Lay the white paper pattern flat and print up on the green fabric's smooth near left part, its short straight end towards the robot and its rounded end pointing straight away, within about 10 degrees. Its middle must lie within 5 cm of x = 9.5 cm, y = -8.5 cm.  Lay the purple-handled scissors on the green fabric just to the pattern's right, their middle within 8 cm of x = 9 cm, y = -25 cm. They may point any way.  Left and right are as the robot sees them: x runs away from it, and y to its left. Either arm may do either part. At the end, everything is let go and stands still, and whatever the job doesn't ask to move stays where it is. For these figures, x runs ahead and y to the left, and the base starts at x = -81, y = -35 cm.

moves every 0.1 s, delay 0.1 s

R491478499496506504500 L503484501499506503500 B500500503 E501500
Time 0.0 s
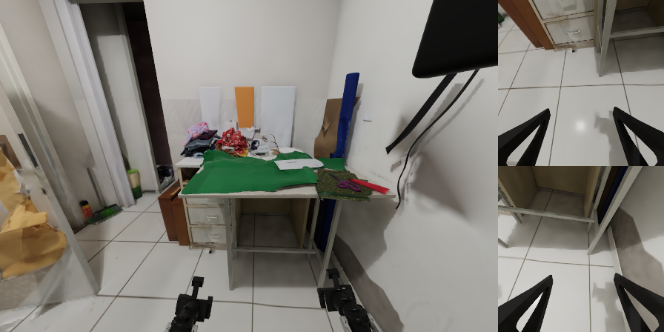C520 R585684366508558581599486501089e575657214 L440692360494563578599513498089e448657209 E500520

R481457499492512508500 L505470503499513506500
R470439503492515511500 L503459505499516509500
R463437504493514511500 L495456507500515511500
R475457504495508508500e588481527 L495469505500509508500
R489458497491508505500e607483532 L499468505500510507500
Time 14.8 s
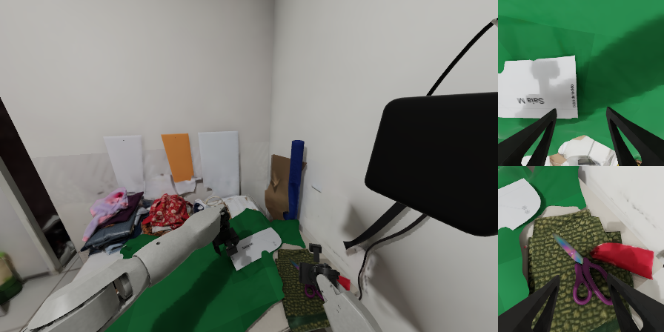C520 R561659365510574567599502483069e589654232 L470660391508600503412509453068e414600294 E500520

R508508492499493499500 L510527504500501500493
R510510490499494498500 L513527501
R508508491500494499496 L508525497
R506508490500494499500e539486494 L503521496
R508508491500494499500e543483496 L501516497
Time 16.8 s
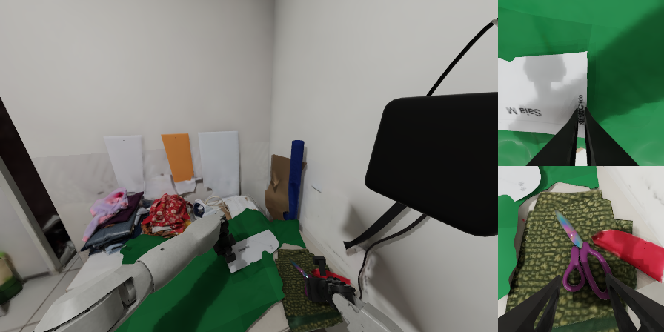C520 R566666359499575566600500500065e617644230 L469669389508600502411508455008e414602292 E500520

R496500499 L495487499
R493502497e516488507 L492489500
R497500499e519486508 L492489500
R506496502 L493488500
R509493505 L495489500
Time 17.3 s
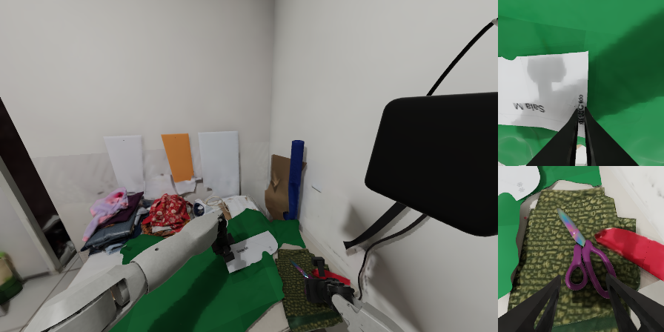C520 R564667358498575566600501502065e620642231 L467667388508600502411508455008e411601291 E500520

L496492501
R494503496e508493503 L497494501
R497501497e508493502 L499494502
R503499499 L499494502
R504495503 L499494502
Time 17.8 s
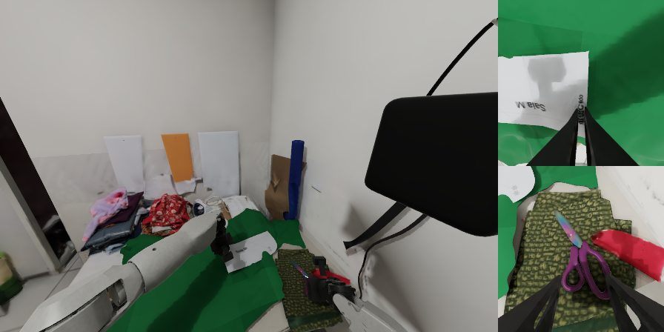C520 R565667358499575566600501501065e622640232 L466666388508600502411508455008e410601291 E500520

R500497501 L499494502
L499495501
L499496501
L499497501
L500497501
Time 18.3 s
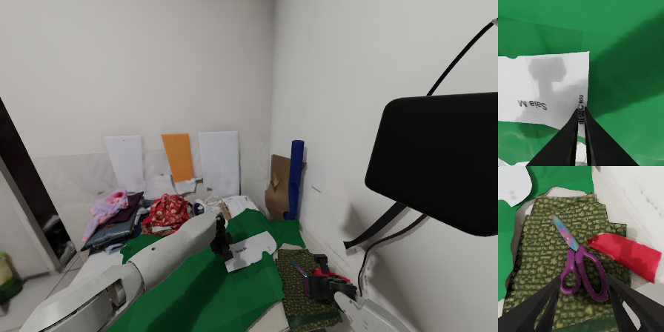C520 R565666359499575566600501500065e622640232 L466665388508600502411509454008e409601290 E500520

L500498501
L500498500
L500498500
L500498501
L500498500
L500498500
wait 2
R500504501500500500483 L491498489501495500493
R500509501500500500483 L481498477501489500493
R500512501500500500491 L473499470501487500493
R501512502500500499493 L467507466500487501493
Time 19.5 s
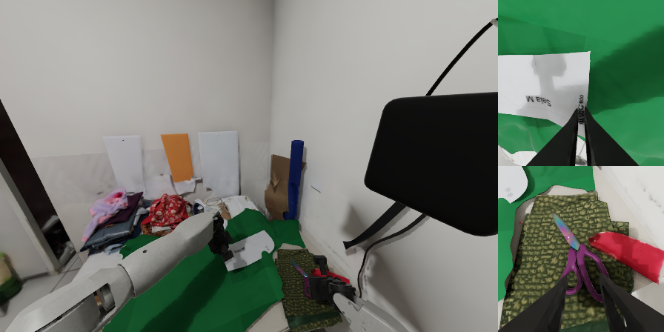C520 R565668359499575567600501501047e623640232 L464662384510599506416511447008e404601287 E500520

R501511502500500499493e506494503 L469509465499487501493
R501510501500500500495e507493503 L473505466500487500493
R503507502 L475502467501487499493
R504505503 L475502467501487499493
R501506502 L472504467500487500493
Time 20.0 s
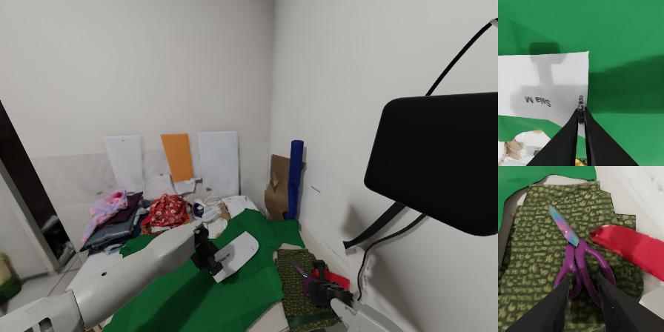C520 R565674359499575566600501500040e624639233 L450663368508599510433513427008e387601271 E500520

R500506502 L473505466500487500493
R500506501 L476504466500487500493
R500506501 L477503466500487500493
R500504501 L478504466500487500493
R500503500 L478504465501486500493
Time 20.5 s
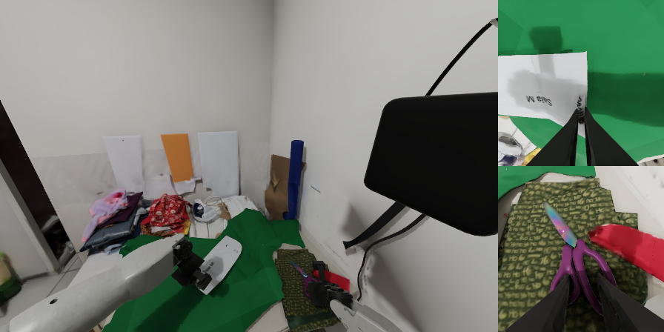C520 R565676360499574567600501500040e624639233 L439664354506599513452514414008e375598257 E500520

Re503496502 L480505468500488500493
R500501499500500500460e504495502 L481505466500487500493
R500501498499499500460 L482505465501485499493
R503500500499500500474 L486504471500488500493e487493473
R502501499500500499476 L483506469499488501493e488492473
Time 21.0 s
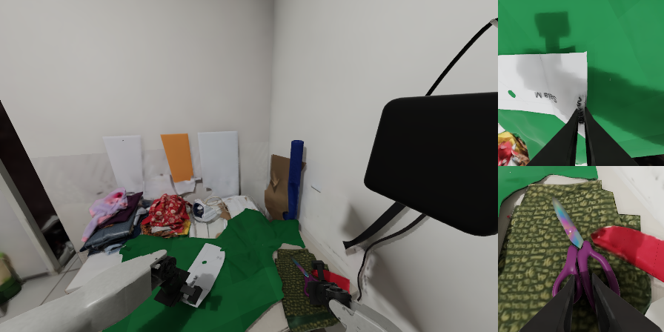C520 R564676361498574568600501501025e625638234 L430665339504599516473516405008e366593243 E500520

R501500499500500499476 L485507467501485500493
R501500499500500500476 L490507468500489499493
L485507466499488500493
L484505468501485500493
L489503471500488500493
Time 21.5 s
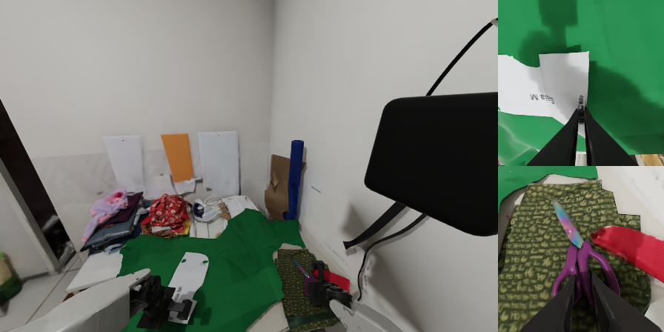C520 R565676361498574568600501501025e625638234 L425667328501598519495519402008e361588233 E500520

R500490499 L486507466499488501493
R500481500 L486506465500485500493
R500480500 L490505468499489500493
R496474502 L487507466499488501493
R492467501 L487507467501484500493
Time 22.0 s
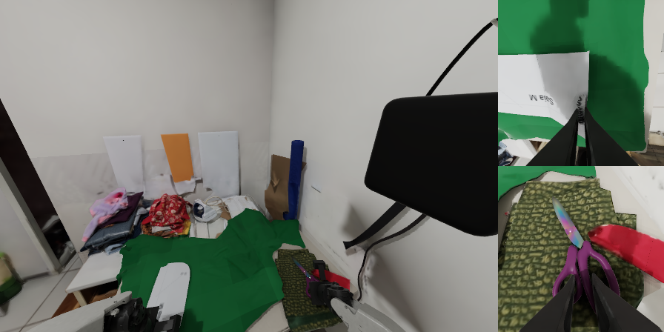C520 R566674359500575566600499501025e626637234 L419668315497598520517520404008e357580223 E500520

R491472502 L493506471499489499493
R487471501 L492510470497494501493
R482469498e498497510 L493509474500495501493
R484471500e501495511 L498506479
R490478504503499502490 L497509476
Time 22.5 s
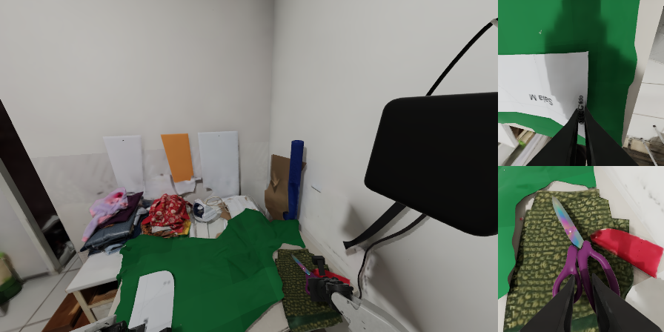C520 R562666357500576565600499501025e625637235 L416671304495598521533522408008e355573217 E500520

R499487505 L499509480
R500491504 L500510480
R499491504 L501509481
R498490504e507491507 L501507485
R498492503e508490508 L502506488
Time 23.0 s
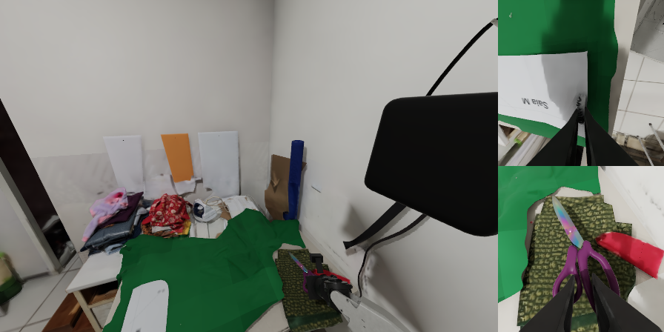C520 R560663357499575566600501501025e626636237 L416674298494598521533522408008e354569215 E500520

R501492503 L501507486
R501495502 L501508486
R498498499 L502507487
R497499499 L501506488
R498499499e507492505 L502506487
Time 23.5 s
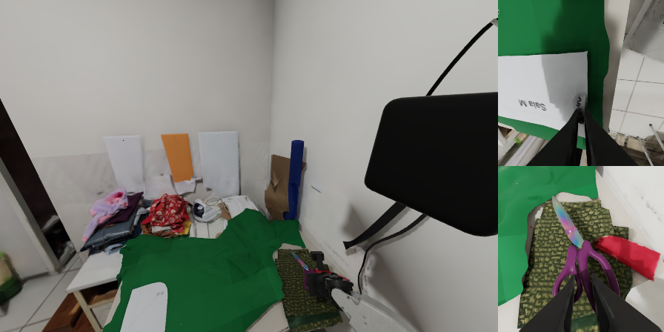C520 R561662358499575567600500501025e628635238 L416676295494598521533522408008e354569214 E500520

Re507492505 L501505489
R503497501 L501503492
R504496503 L501502494
L501502495
L500502495
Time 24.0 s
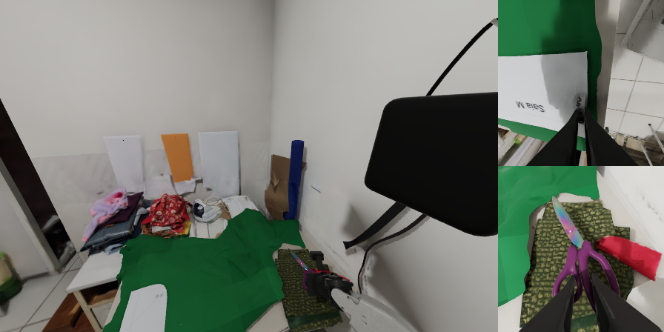C520 R561661358499574567600501501025e629633239 L416677293494598521533522408008e354568214 E500520

L501502495
L501501496
L500500497
hold
hold
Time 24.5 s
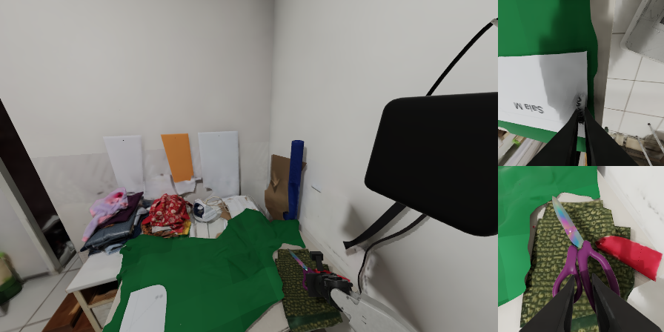C520 R560661358499574567600501501025e629633240 L416677292494598520533521408008e354568214 E500520

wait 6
R485499496500497500490 L500499500500500500528
R471499492500494500490 L500499500500500500528
R461499490500492500490 L500498500500500500522
R470496493500494501490
R471495495501494500490
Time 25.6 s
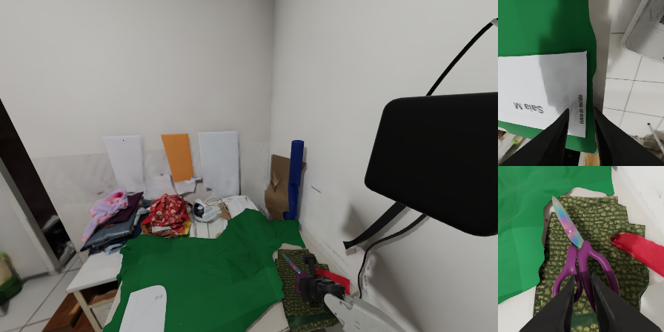C520 R549663355494575566600501509025e626635241 L416677291494598520533521408034e354568214 E500520

R469496494501493500490
R462496492501491500490e490501511
R469496493500493501490e494499510
R471494494500494501490 L500490499
R470493495501494500490 L500482498
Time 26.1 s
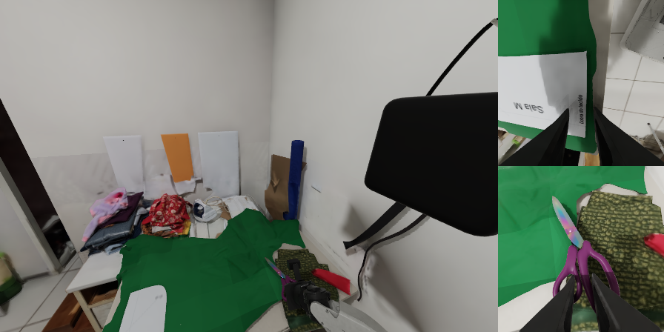C520 R537664351487575565598501519025e622636244 L416677291494598520533520408034e354568214 E500520

R464495493501492500490 L499476498
R469497492500493501490 L498481501
R469497493500494501490 L493482503504502501500
R468496494501493500490e491498514 L488481501506504502500
R463496493501492500490e489497517 L484480496507505502500
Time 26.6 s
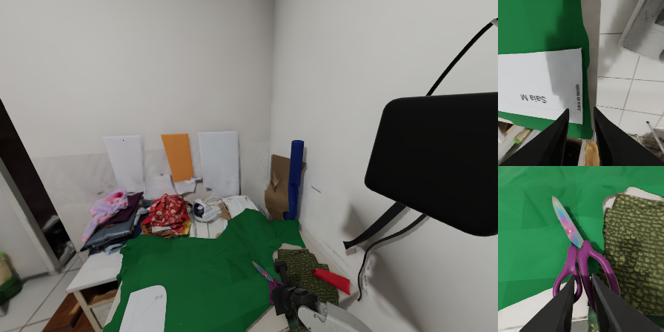C520 R522664348481575563596500529025e617638248 L416669289495597523530524408034e353558212 E500520

R472494495501494500490 L486486495504503502500
R473494496501495501490 L484489492504504502500
R468496494500493500490 L482488493507506502500
R462498491500491500490 L477486488508507503500
R469497493500494501490e490496515 L479488493506504503500
